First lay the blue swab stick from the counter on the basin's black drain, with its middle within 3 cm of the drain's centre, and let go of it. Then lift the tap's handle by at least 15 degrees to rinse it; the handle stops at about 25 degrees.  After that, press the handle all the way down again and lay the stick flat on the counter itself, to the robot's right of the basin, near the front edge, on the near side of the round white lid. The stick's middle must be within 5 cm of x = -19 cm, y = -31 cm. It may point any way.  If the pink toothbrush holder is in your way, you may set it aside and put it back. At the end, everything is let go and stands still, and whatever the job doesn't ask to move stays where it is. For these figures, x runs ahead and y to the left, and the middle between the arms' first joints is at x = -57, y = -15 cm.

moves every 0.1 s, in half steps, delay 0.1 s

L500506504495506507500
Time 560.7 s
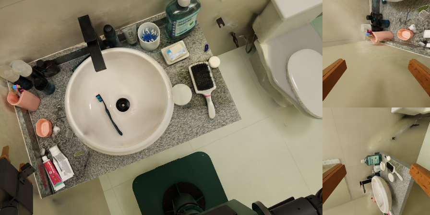C581 R629707274465538586514592465072e716724220 L398704254471562573522578442072e486641169

R498498499 L501510509490512513500
R498496499 L503524519480528524491
L505536526471542536491
L505544530467548541489
L508548533463554544492
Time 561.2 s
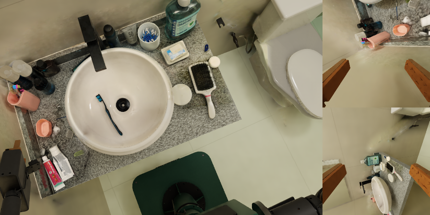C581 R630707274465538586514592465072e716724220 L400713260475570567480564426059e482641175

L508548535462558541489
L508548535463560539492
L508546535466562538489
L508546533464562535492
L506546533466564532489
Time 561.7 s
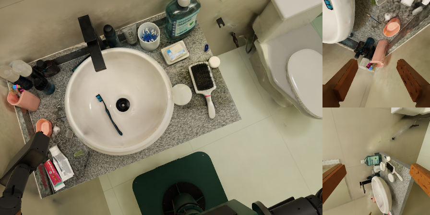C581 R630706274465538586514592465072e716724220 L404727269482584552421519442042e473642187

L508546535467566530492
L506546535468566526489
L504546534467570524491
L502544533468572520494
L500544532471572514500
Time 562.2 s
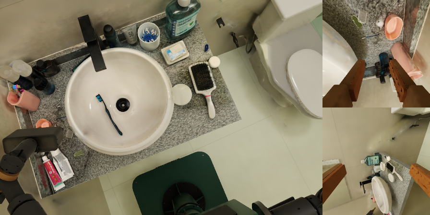C581 R630706274465538586514592465072e716724220 L407739278491594533401488507026e461647201

L498546532474572511500
L496546533476574508500
L496548533477576504500
L494552532478576500500
L495560528483566495500
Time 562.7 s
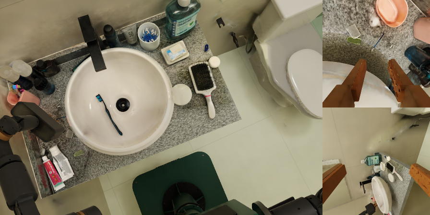C581 R630706274465538586514592465072e716724220 L407752287503599512434493575025e443656215

L497570525487558495500
L502576518493538495500
L504580512497518497500
L502554505498508499500
L499528502e480510503
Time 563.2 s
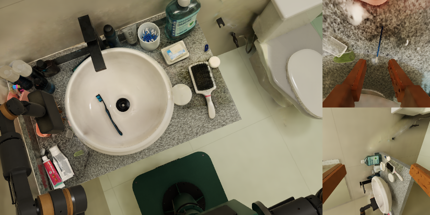C581 R630706274465538586514592465072e716724220 L408770290510599503461501592025e432669224

L499514504e480502496
L500510504
L497504501
L496498500
L495498502
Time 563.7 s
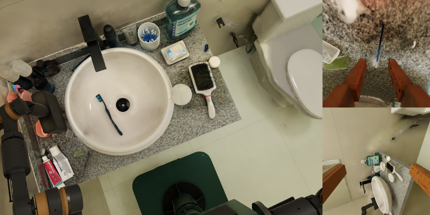C581 R630706274465538586514592465072e716724220 L408774291510599503462501592025e429671225

L497498503
L497498501
L496498500
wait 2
L503510503
L507520505
L507522505501502498492
L505520504501502498492
L502516501500500500495
L502510501
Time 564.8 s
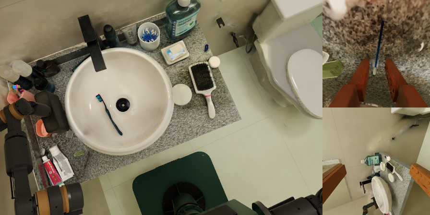C581 R630706274465538586514592465072e716724220 L409778292510599504462500592016e429673226

L502506501
hold
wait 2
L500502500
L500504500
L499504497
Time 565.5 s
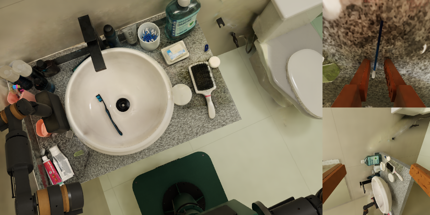C581 R630706274465538586514592465072e716724220 L409779292510599504462500592015e428673226

hold
L500500500500500500484
L500500500500500500484
L499500502500500500494
L496500505
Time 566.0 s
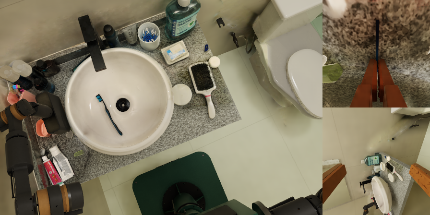C581 R630706274465538586514592465072e716724220 L410779291511599503461501592001e428673226

hold
hold
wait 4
L497486501500498500500
L494470500502494501500
L487436501502484501500
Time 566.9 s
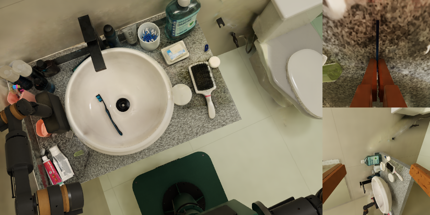C581 R630706274465538586514592465072e716724220 L409778292511599504461501592001e429672225

L481406503502476501500
L488388508501466503500
L496378509499458502500
L518386516501452503500
L540400518501446503500
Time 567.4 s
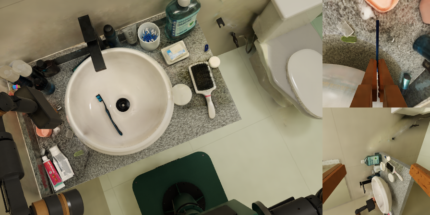C581 R630706274465538586514592465072e716724220 L407751293508599506433501574001e433664221

L572436520500448500500e546486492
L591470521500452500500e555496496
L607504523500456500500
L613530523500458500500
L612548521500462500500
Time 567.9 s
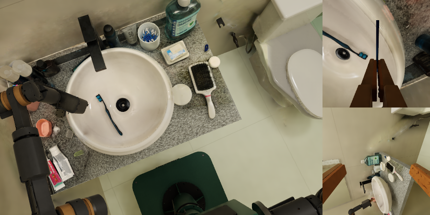C581 R630706274465538586514592465072e716724220 L433741300504599510404501530001e450663220

L609560519500464500500
L605568518500466500500
L601574516500468500500
L575570511498474499500
L554564506498482499500
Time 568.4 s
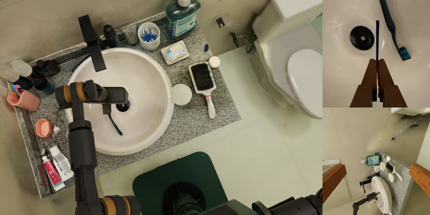C581 R630706274465538586514592465072e716724220 L460759305501599510400501498001e465671222

L526542504500492500500
L509524499e488502504
L503510499e484496502
hold
hold
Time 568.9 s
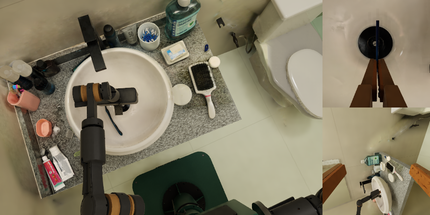C581 R630706274465538586514592465072e716724220 L463766305500600509400501494001e467675224

hold
L501510503
L503520503
L504524501500498500500
L504526501
L502520501
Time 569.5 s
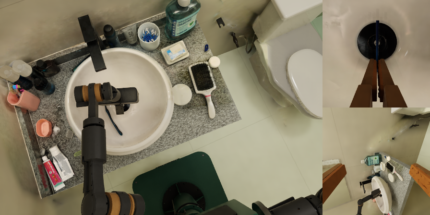C581 R630706274465538586514592465072e716724220 L464770306500599510400501493001e466676225

L501512498e483500504
L501506498500500500519e481496503
L502498501501500498519
L500498500500500500512
hold
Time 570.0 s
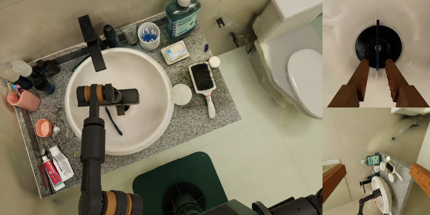C581 R630706274465538586514592465072e716724220 L464772305500599510400501493019e465676225

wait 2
L498486499501496498500
L497472497501494498500
L493438495509474488500
L488410493514454480500
L481396493517442472500
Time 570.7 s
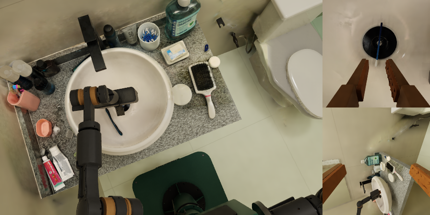C581 R630706274465538586514592465072e716724220 L463763305505599514403508478019e465670221

L479398494520434465500
L474400494518434460500
L475402497518436455500
L473402504522442451500
L468402509525446448500
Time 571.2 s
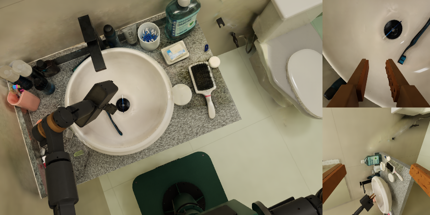C581 R630706274465538586514592465072e716724220 L457734304527586543449551431019e457649204

L459400527536458448500
L455398542548468450500
L456412556553484463500
L474452539536498484500
L478464539531500487500e405516501
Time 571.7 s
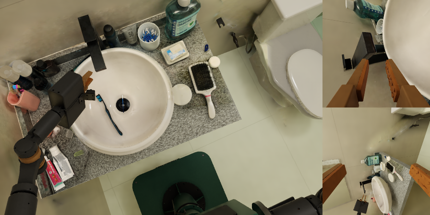C581 R630706274465538586514592465072e716724220 L446711315539551577489586449019e435640193

L478466539532500491500
L479472554535498492500
L481468581546500499500
L490488563527500498500
L504506538508500501500
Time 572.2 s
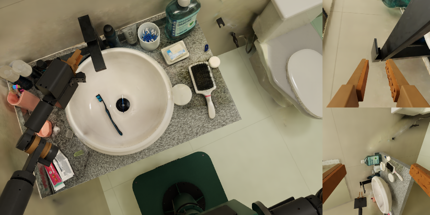C581 R630706274465538586514592465072e716724220 L441703331541518590494598482019e420647199

L506508517
L503502503
hold
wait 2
L506504511
L511506522
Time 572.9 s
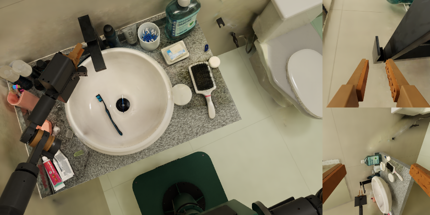C581 R630706274465538586514592465072e716724220 L442703334540517590493599484019e421650203

L515508527
L517510533
L516502530
L513494527
L505478521
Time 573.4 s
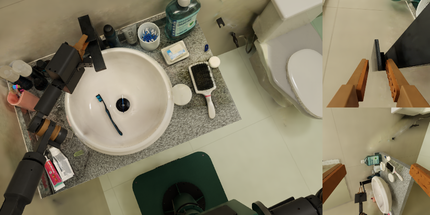C581 R630706274465538586514592465072e716724220 L445703342540517590493599484019e422654209

L499468514
L497470514
L497474514
L497486507
L499496502
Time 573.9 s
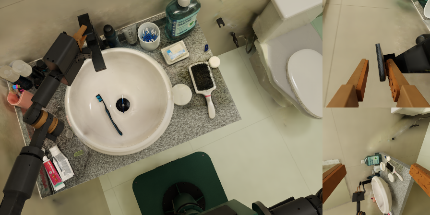C581 R630706274465538586514592465072e716724220 L446698346540518590493598483019e423655210

hold
hold
L501508498501500498493
L502518494500500500493
L503526493500500500494
L504530491
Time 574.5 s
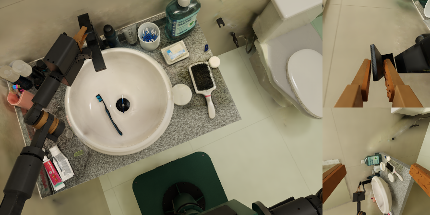C581 R630706274465538586514592465072e716724220 L446700345540516590493599485011e422656210

L504532491
L504532491
L503522493
L501514496
L501506498
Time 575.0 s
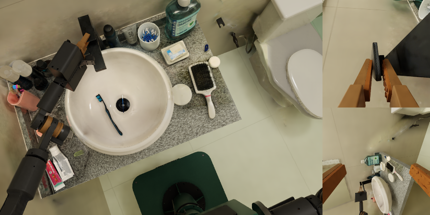C581 R630706274465538586514592465072e716724220 L446705343541516590494599486010e422656210

L501504498
L500496500498500499504
L500488500
L500492500
hold
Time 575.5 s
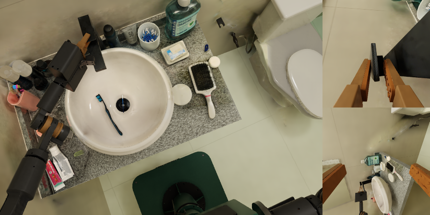C581 R630706274465538586514592465072e716724220 L446705343541517590494599484014e422655209

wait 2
L494496487
L490492477
L478500453497502512500
L472510431494506521500
L473534427486512540509
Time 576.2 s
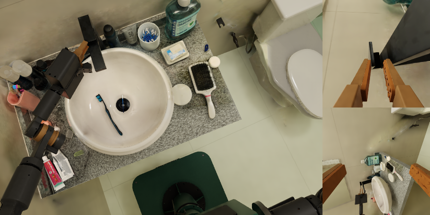C581 R630706274465538586514592465072e716724220 L444706335541521589488598482014e423651205

L477566427479518558509
L495580436475524563500
L514588443472526566500
L533592449468528565500e635502523
L547592452465530561500
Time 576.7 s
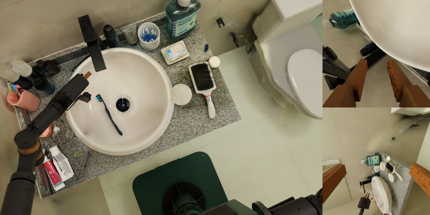C581 R630706274465538586514592465072e716724220 L443726316535562570435570471023e436646201

L556592457466532560500
L562592462465532555500
L562592464463534550500
L560592468463534545500
L547582480472526532500
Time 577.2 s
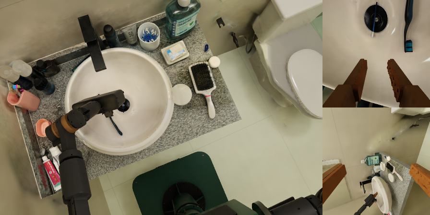C581 R630706274465538586514592465072e716724220 L458751305510593535403517482023e469657209

L534570490482518519500
L515544495490508509500
L506526500495504502500
L501516503
L499512502e485498505
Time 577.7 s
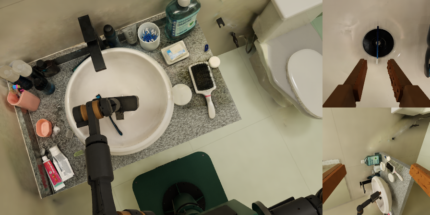C581 R630706274465538586514592465072e716724220 L465764303501598522400503493023e475667215

L500506500e487494501
hold
hold
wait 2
L500512504
L502526507501502503500
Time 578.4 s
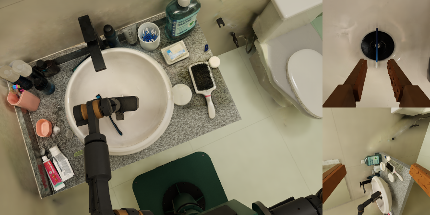C581 R630706274465538586514592465072e716724220 L464766303501598522400502493023e473668217

L500532506501502503490
L500532504500500500490
L500522504500500500493
L501514503e482502508
L500508500500500500488e481498505
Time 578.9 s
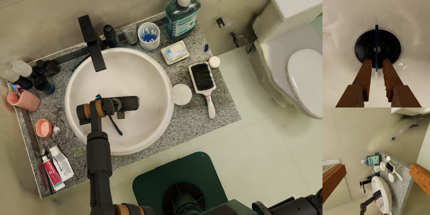C581 R630706274465538586514592465072e716724220 L464772304500597522400501494011e473670219

L502500501500500500489
hold
hold
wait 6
L501488496
L502476494500502500500
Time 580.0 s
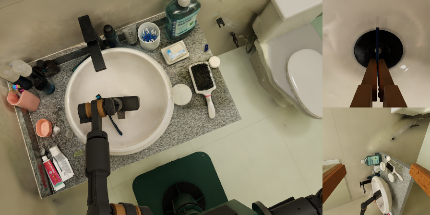C581 R630706274465538586514592465072e716724220 L464773304499598522400501493001e471669218

L523450485501516498500
L542428476501526498500
L561416470504536500500
L577414468507548498500
L588416468504550500500e511456451
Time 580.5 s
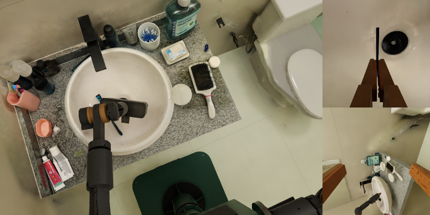C581 R630706274465538586514592465072e716724220 L478754297507597523403502523001e475660209

L592420468504550501500
L600434471504554501500
L604446470504554501500
L612478473501554503500
L617506477499554504500
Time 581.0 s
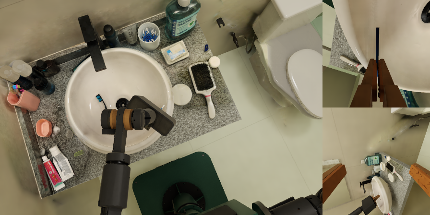C581 R630706274465538586514592465072e716724220 L502739289516597520423500564001e479656202

L608546483497554503500
L594574490496554500500
L572598496494550498500
L555612502495546496500
L538612502495532496500
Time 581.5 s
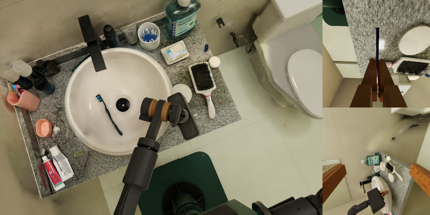C581 R630706274465538586514592465072e716724220 L528759287523597506469501595001e482670212

L523608501497520497500
L512578498499512497500
L505550498
L501528498
L501516498
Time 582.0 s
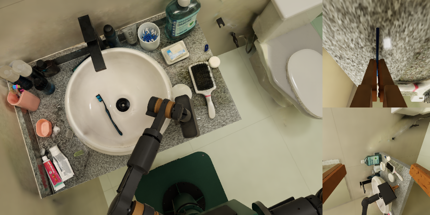C581 R630706274465538586514592465072e716724220 L531777287525597503478503598001e481682220

L500506500500500500519
L500500500498500499519
L500500500500500500512
Le510500496
hold
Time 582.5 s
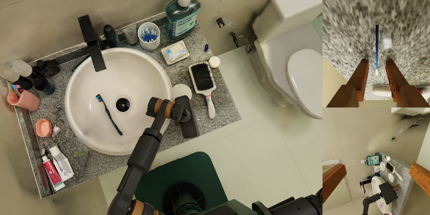C581 R630706274465538586514592465072e716724220 L531778287526597502478503598019e481683221

hold
hold
hold
hold
hold
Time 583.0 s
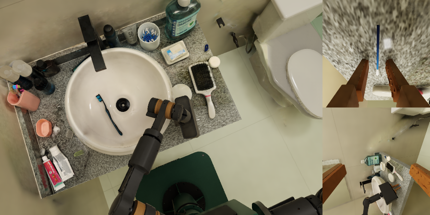C581 R630706274465538586514592465072e716724220 L531778287525597503478503598019e481682220

hold
hold
L498484499
L496470499
L498438495500500500507
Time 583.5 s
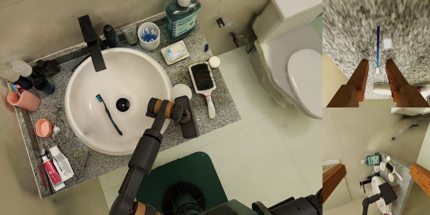C581 R630706274465538586514592465072e716724220 L531776287525597503478503598019e482681219

L502410490500500500507
L502426494502500501505
L503450497
L503476499
L499494502
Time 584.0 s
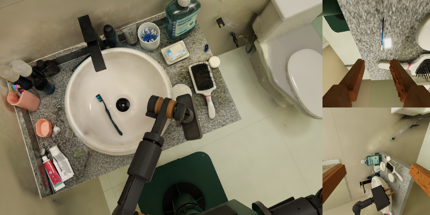C581 R630706274465538586514592465072e716724220 L531760285525597503479503598028e483674215

hold
hold
hold
hold
hold
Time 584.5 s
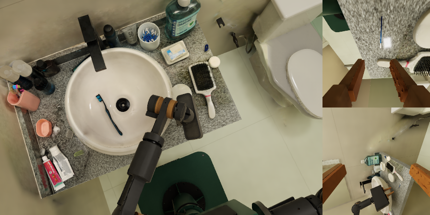C581 R630706274465538586514592465072e716724220 L532759285525597503479502598028e483674215

hold
hold
hold
hold
hold
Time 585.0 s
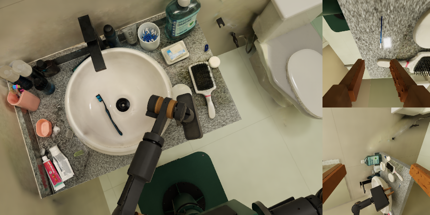C581 R630706274465538586514592465072e716724220 L532759285525597503479502598028e483674215

hold
hold
hold
hold
hold
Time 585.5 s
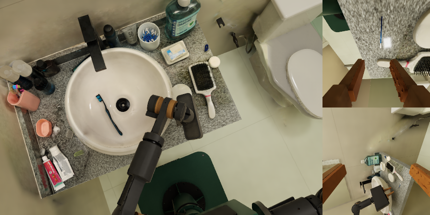C581 R630706274465538586514592465072e716724220 L532759285525597503479502598028e483674215

done
